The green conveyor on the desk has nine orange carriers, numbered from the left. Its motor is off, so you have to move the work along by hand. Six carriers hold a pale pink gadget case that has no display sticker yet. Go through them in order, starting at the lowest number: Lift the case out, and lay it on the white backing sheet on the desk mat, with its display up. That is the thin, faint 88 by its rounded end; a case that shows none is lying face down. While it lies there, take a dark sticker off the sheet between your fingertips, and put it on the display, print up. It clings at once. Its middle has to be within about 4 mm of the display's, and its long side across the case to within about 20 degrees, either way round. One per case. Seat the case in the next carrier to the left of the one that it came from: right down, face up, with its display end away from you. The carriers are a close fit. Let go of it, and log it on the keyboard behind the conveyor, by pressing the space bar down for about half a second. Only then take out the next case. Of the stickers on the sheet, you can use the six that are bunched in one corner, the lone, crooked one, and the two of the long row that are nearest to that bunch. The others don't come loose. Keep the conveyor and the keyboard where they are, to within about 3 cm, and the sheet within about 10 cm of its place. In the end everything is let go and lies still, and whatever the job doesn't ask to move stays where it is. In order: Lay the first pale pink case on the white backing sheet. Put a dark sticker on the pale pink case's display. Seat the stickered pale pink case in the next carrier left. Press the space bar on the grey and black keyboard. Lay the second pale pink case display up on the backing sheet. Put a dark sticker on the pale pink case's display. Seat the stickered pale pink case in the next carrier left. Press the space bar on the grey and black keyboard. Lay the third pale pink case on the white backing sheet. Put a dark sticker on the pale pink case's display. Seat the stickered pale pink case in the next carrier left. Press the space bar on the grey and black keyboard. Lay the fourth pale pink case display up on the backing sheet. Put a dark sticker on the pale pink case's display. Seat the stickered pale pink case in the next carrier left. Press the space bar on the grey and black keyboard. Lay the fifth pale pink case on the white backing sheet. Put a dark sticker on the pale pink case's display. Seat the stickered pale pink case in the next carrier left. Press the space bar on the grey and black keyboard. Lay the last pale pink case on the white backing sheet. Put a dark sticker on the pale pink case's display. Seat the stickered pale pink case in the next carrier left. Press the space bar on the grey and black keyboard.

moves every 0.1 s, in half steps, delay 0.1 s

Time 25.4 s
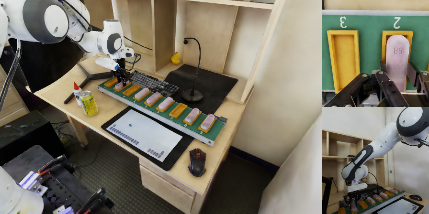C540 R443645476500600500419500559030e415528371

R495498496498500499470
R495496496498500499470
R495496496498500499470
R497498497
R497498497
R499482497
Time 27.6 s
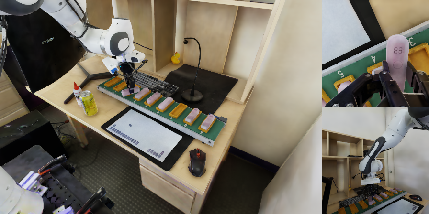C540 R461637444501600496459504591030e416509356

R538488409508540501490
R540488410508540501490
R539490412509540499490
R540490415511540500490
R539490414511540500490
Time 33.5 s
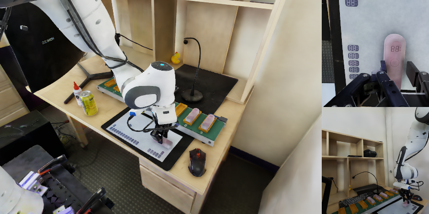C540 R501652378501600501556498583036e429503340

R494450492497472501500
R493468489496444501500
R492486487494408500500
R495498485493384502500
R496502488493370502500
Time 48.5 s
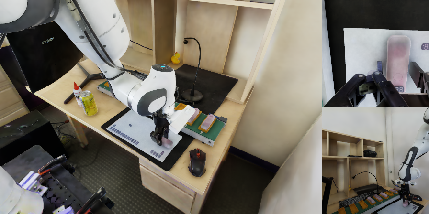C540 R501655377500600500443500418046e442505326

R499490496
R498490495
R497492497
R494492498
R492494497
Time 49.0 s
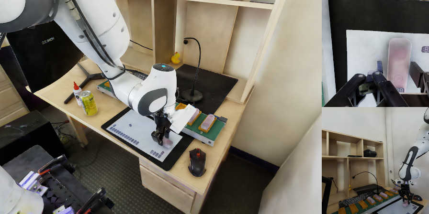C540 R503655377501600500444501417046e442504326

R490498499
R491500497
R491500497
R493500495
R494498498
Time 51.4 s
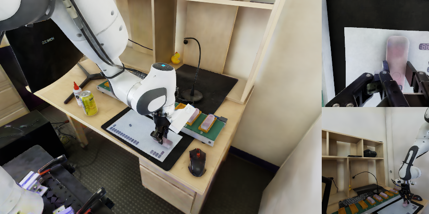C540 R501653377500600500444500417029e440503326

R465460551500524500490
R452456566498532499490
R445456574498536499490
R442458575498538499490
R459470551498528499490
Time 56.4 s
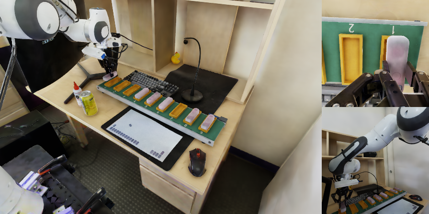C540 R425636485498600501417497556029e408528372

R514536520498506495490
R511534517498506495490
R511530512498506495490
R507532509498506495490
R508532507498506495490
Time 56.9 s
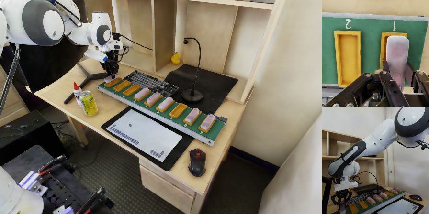C540 R425639486497600501418497557029e409532374

R508534507498506495490
R507534509498506493490
R507530509498506493490
R509524512500506494490
R511520512500506494490
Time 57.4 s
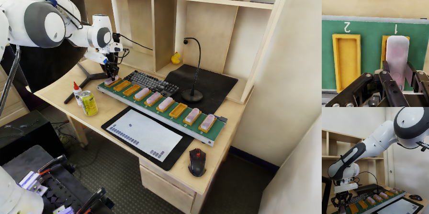C540 R425642485497600500418498557029e409533375

R511518512500506494490
R511518512500506494490
R511518512500506494490
R509516512500504494490
R506516508
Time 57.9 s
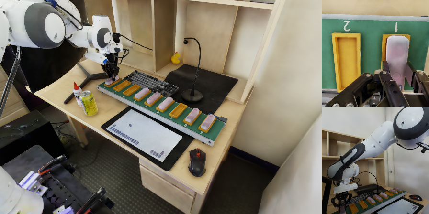C540 R426643486499600500419499558029e408534375

R504512506
R504504501
hold
hold
hold
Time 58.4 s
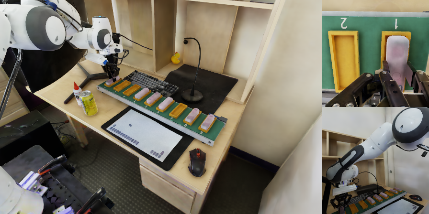C540 R426644487500600500419500559029e408536376

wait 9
R501498498500500500517
R499496497500500500517
R499494497500500500517
R497492497499500502510
R494470500502500501500
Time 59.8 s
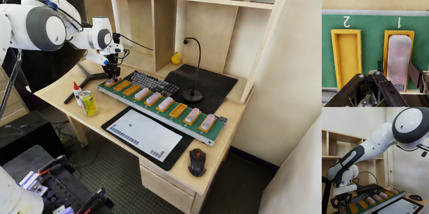C540 R427644487501600500419501559046e408535376

R492450499504500499500
R497432501510500495500
R506422500516502491500
R531440496522504486500
R554460491522504485500
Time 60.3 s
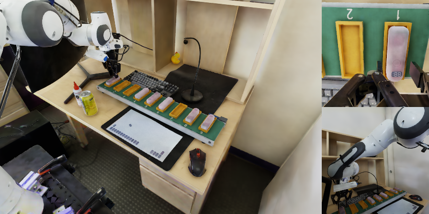C540 R430636490505600506419500559046e408531374

R572480487523504483500
R583492487525504483500
R584494489525504483500
R557490488519504488500
R546486491517504489500
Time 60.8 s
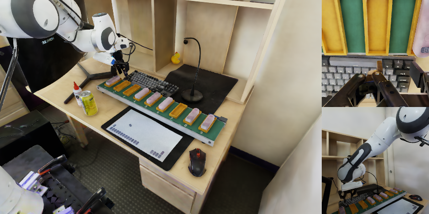C540 R447637490516597520420501560046e409526371

R538482494516502491500
R537482496516502491500
R535482495513502492500
R530484493513502494500
R518484496510502495500
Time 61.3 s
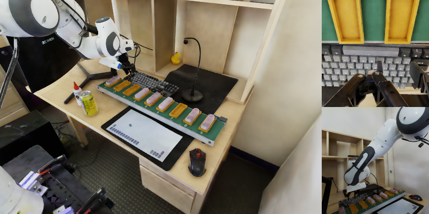C540 R455637490522594527421501561046e411526371

R514484496510502497500
R511482498508502496500
R511482498508502496500
R514484496508502496500
R514484496510502497500
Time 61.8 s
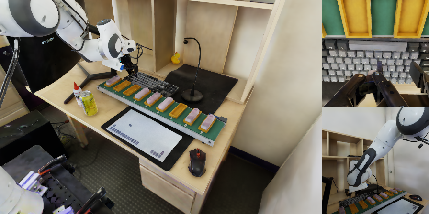C540 R459637490525592530421501561046e411526371

R511486498510502497500
R505486498507502498500
R501486498
R496486499
R496484499
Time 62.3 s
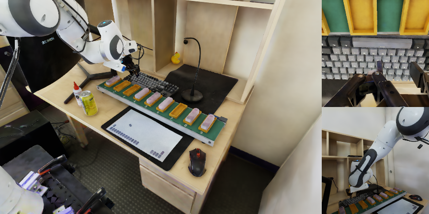C540 R461637490526591532421501561046e411525370

R496484499
R496486499
R497486497
R495490496
R497492497
R497496497
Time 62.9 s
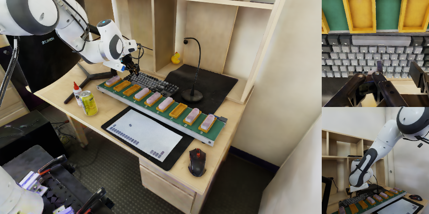C540 R461635490526591533421500562046e411524370

hold
hold
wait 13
R506518508
R509536516
R512558519
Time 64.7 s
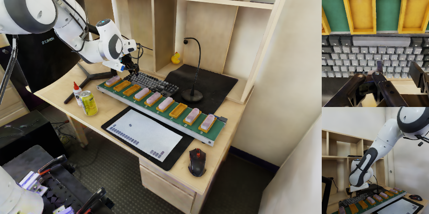C540 R460636489526591533421500562046e411525370

R515574522
R515572522
R514564522
R510548518
R510536518
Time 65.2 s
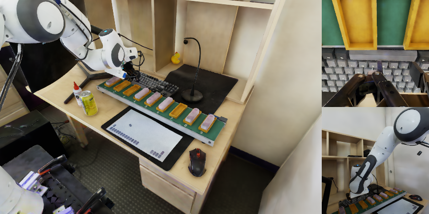C540 R461647490526591532421501561046e412531373

R509526516
R509522516
R508520513
R508520513
R509516512
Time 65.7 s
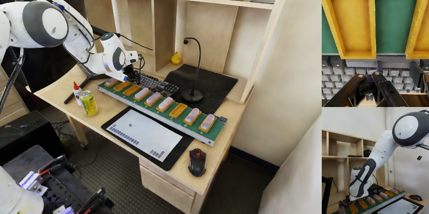C540 R461651490526591533421501561046e412534375

R509514512
R507510511
R507510509
R507506509
R507500509
R503472503
R498442499
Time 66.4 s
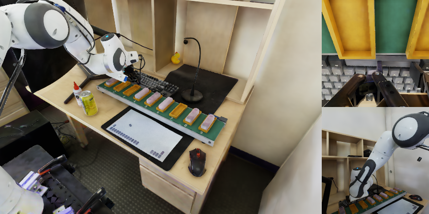C540 R462651491527591533421501561046e412534374

R493416489
R485398478
R483422469
R482452462492502504500
R483480462490500503500
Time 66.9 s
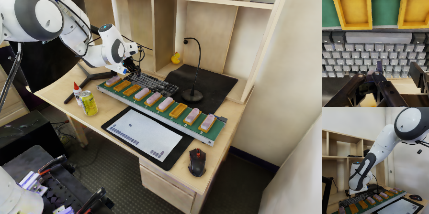C540 R462637493527589537421499562046e411529372

R487498466490500503500
R487502470490500503500
R490500473492500504500
R490494480495500502500
R492492487
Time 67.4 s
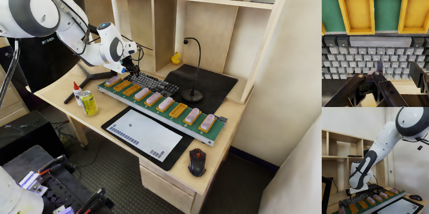C540 R461637490527590534422500562046e411526371

R494494492
R497498497
hold
R499504502
R501504504
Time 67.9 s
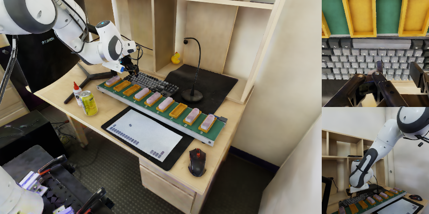C540 R460636488526591533422500562046e410524370

R501502504
R500502506
R500502506
R500502506
R500502506
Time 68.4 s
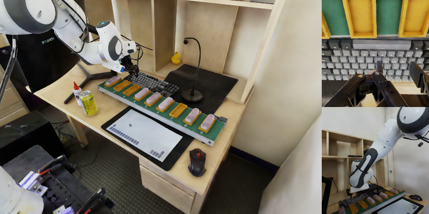C540 R460636488526591533422500562046e410524370

R500502506
R501502504
R502502505
R502502505
R502502505
R502502505
R502500505
R507498486503500497500
R511496468506498496500
R517494438509498493500
R522492408510498489500
R519486398510498489500
R512478386508498488500
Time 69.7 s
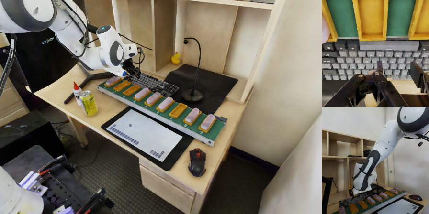C540 R464638483529587539421499561046e410521368

R506474381510498491500
R503474376510498491500
R502476374512498491500
R501476371511498493500
R495480380510500495500
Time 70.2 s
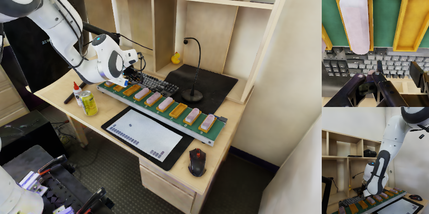C540 R470635466536581546419502559046e406515364

R493482387511500498500
R491484397511498498500
R487486421509498499500
R484500437
R483512452
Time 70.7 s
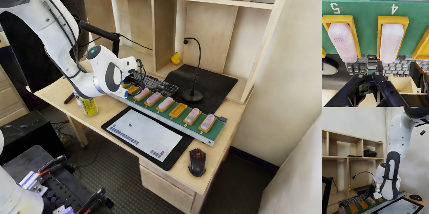C540 R472635452539577551419501559046e404512362

R483508464
R486516474
R488520481
R491524484
R490524486
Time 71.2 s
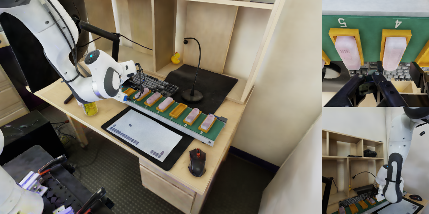C540 R471638449538577551419501559046e403512363

R491524488
R493518491
R494516494
R493516495
R494514498
